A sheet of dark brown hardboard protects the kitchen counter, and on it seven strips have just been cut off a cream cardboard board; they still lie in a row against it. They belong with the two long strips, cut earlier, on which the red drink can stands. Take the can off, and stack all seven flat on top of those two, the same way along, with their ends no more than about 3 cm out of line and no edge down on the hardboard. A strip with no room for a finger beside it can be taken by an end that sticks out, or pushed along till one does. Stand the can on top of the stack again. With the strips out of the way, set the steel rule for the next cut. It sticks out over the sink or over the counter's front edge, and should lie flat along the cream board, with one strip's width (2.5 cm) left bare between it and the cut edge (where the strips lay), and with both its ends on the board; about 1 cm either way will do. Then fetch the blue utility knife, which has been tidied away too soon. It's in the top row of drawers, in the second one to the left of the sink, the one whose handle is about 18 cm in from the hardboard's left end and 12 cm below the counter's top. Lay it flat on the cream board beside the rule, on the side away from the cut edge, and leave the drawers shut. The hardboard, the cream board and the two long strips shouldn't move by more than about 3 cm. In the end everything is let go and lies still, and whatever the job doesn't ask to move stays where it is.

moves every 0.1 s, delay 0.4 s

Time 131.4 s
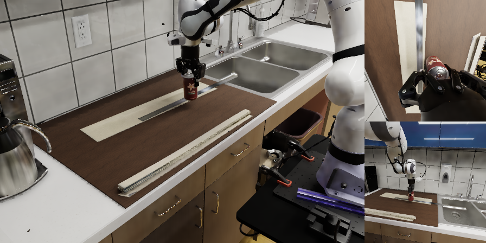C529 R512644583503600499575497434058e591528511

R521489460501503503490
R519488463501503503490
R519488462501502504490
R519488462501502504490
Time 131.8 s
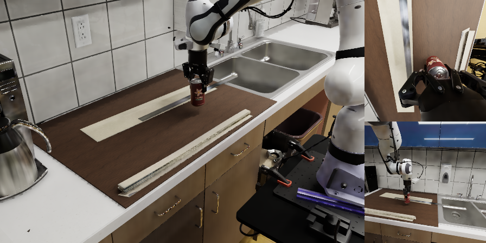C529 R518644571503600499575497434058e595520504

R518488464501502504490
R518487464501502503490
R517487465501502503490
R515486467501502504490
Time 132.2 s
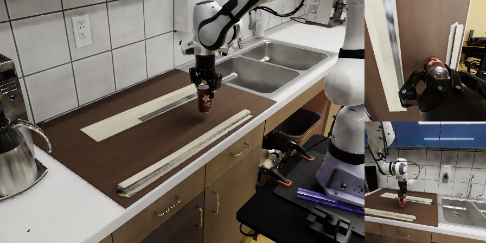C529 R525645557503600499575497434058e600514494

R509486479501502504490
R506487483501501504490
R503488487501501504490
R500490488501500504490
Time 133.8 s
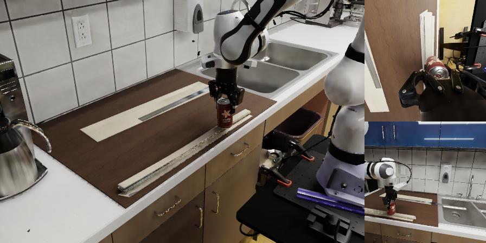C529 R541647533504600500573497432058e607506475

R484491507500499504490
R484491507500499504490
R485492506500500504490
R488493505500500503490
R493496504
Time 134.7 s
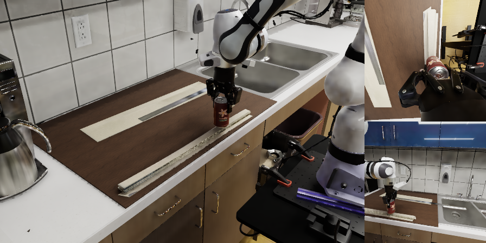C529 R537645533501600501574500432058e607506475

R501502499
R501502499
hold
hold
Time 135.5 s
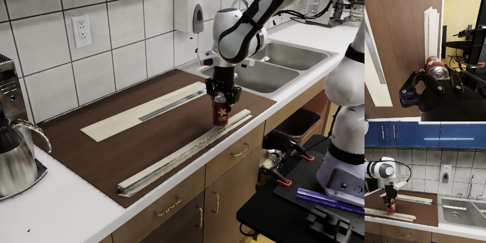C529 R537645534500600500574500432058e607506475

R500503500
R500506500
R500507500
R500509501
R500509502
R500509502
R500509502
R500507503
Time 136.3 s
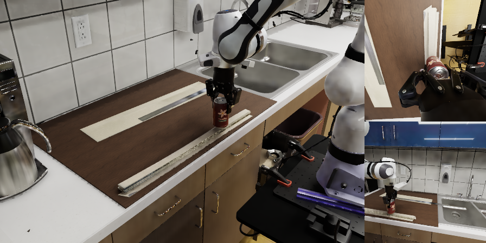C529 R537646533501600499574499432058e607506476

R501504503
R501503503
R501503503
R501503503
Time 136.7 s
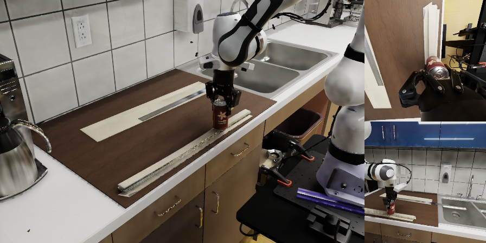C529 R537649533500600498573499432058e606507478

R501503503
R501503502
R502503501
R502503500
R502503500
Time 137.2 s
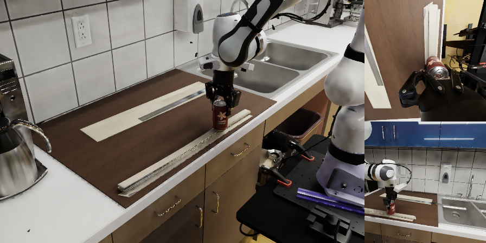C529 R537649533500600499574499433058e606507478

R502502500
R502502500499500500517
R502502500499500500517
R502502500499500500517
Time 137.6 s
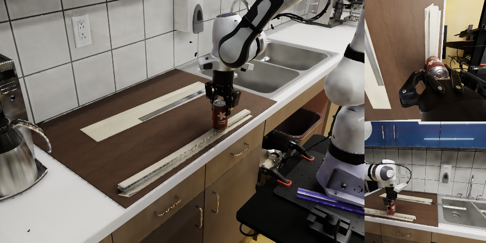C529 R537649534500600500574500433058e606507478

R501502499499500500513
hold
R499498499
R499497499
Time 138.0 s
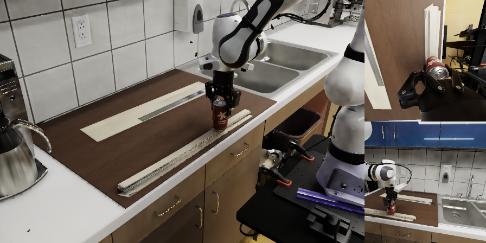C529 R537649534500600500573500432067e606507478

R499497499
R499497499
R499497499
R499497499
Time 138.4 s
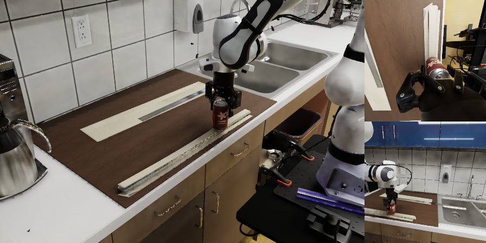C529 R537650534500600499573499432076e605507479

R499497499
R499482499
R500469499
R507454507
R514444515
R521459527
R525478535
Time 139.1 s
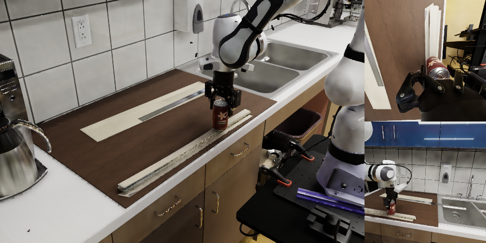C529 R537649534500600500574500433076e606507478

R527498540
R520507530497502499500
R513512533497502498500
R506514539497501498500
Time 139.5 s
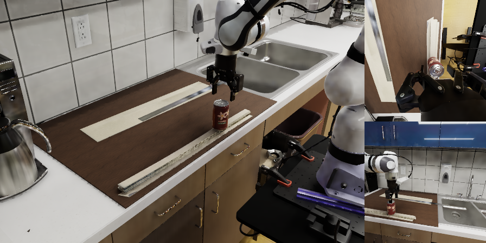C529 R539635539500600502574502433076e610505470

R503515547
R502514540
R500515543
R499516545
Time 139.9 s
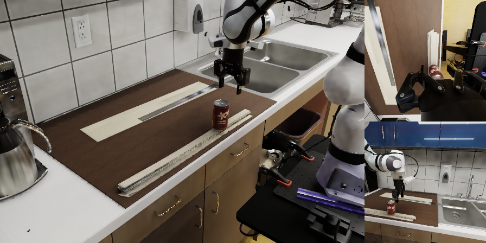C529 R545634549499600502573502432076e611505472

R498516550
R499515541
R499516543498500498500
R498517545497500498500
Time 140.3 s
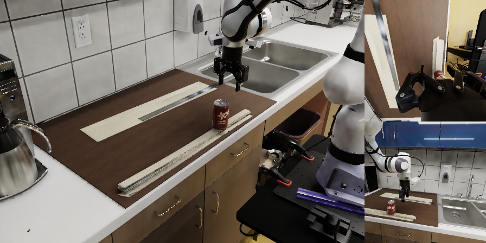C529 R546637561499600502573502431076e609507482

R498517550498500498500
R499515541497500497500
R499517543497500497500
R499517545497500497500
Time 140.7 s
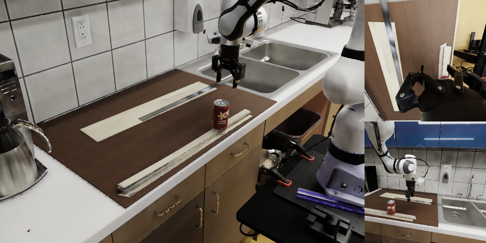C529 R545638571498600502573503431076e607510490

R498518550498500497500
R500517541498500497500
R500518543498500497500
R500519545497500497500
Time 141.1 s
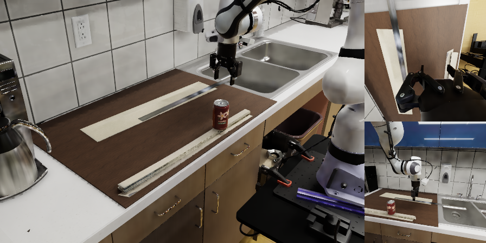C529 R543640583498600502572503431076e605514499

R499519550498500497500
R500518542498500497500
R500519544498500497500
R500520546498500497500
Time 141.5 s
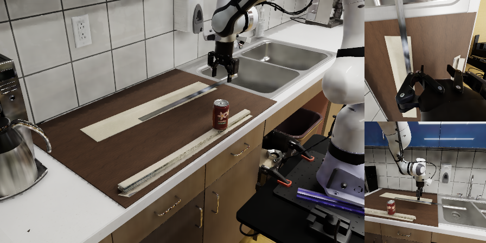C529 R542643594498600502572503431076e603520507

R500520551498500497500
R501519542498500497500
R501523543498500497500
R501527545498500497500
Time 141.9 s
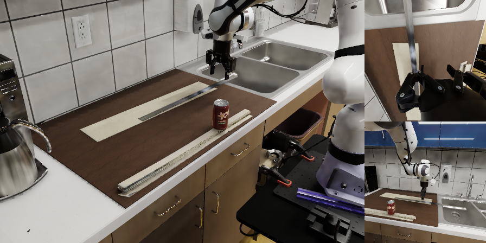C529 R541645606498600502572503431076e601526515

R501528547498500497500
R501527541498500497500
R502529536498500497500
R502529530498500497500
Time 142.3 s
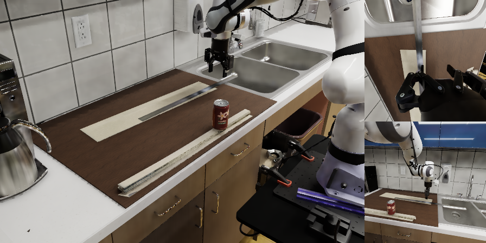C529 R540647617498600501572503431076e599534522

R503529526499500497500
R504527523499500496500
R505524519499499496500
R505521516499499496500
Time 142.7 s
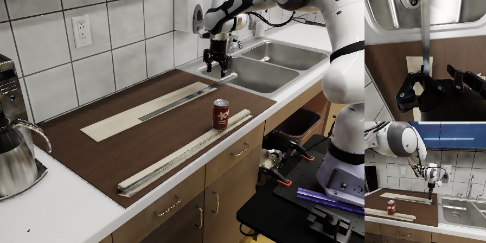C529 R539652628497600501572502430076e597545529

R504520514499500496500
R505519513499500496500
R505519512499500496500
R505519512499499496500
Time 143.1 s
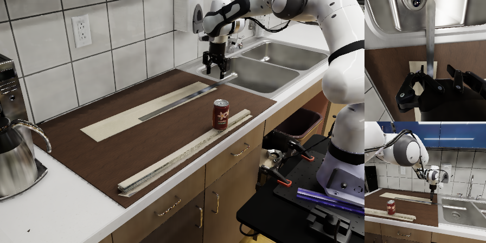C529 R539656633497600500572502430076e595552533

R505517509499499496500
R505516507500499496500
R505514505500500496500
R505513503500500496500
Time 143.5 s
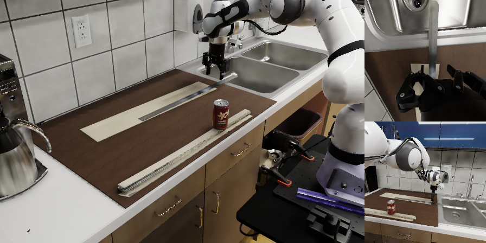C529 R539658636497600500572502430076e595556534

R505512503499500496500
R505512502499500496500
R504511502500500497500
R502508502
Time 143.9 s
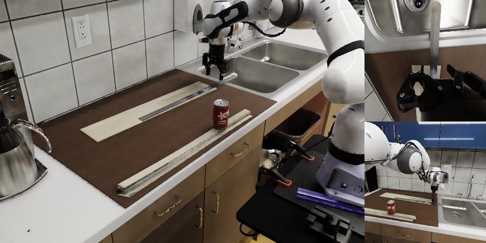C529 R539659637497600500572502430076e595558535

R501504501
hold
R500498500
R500498499
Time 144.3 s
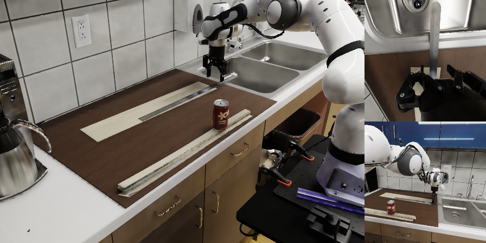C529 R540661637500600500572500431076e594560535

R501498499
R501499498
R501499498
R501499498
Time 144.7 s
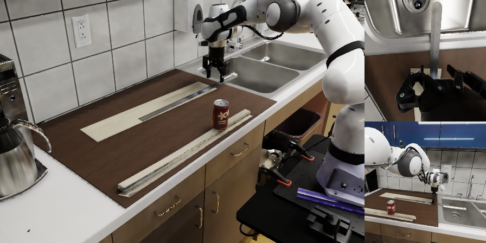C529 R540662638500600500572500431076e593561536

R501499498
R501499498
R501499498
R501499498
R501499498
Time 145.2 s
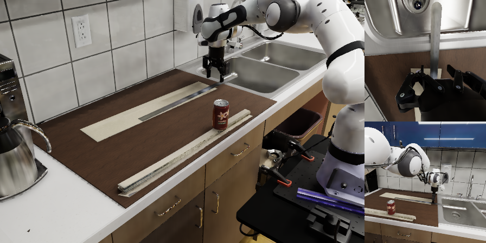C529 R540662638500600500572500430076e593561536

R501499498
R501499498
R501499498
R501499498
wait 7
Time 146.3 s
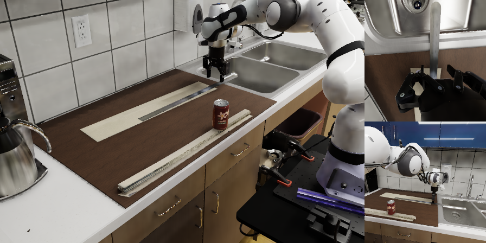C529 R540662637500600500572500430076e593561535

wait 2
R499500501500500500474
R499500501500500500474
R499500501500500500476
R499500501500500500486
R499500501500500500495
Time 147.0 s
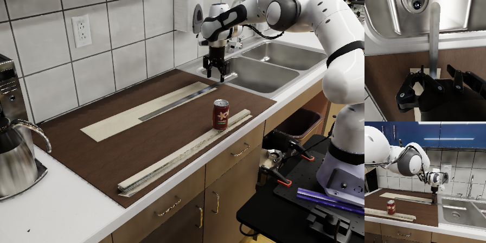C529 R541662637500600500572500430075e594560535

hold
hold
hold
hold
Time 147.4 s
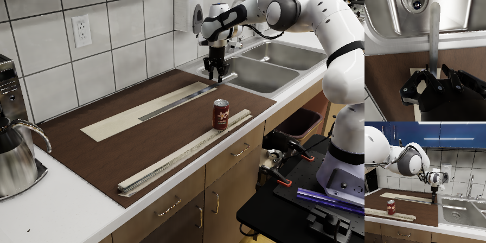C529 R541662637500600500572500430050e594560535

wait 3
R499505501
R499509501
R499509501
R499512502
R499513503
R498514504
R498514504
R498514505
R497511505
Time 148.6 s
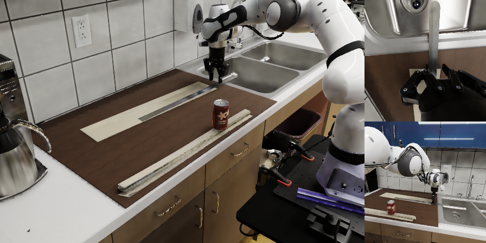C529 R541663637501600499572499430050e594561536

R497508506
R497506506
R496505506
R497505506
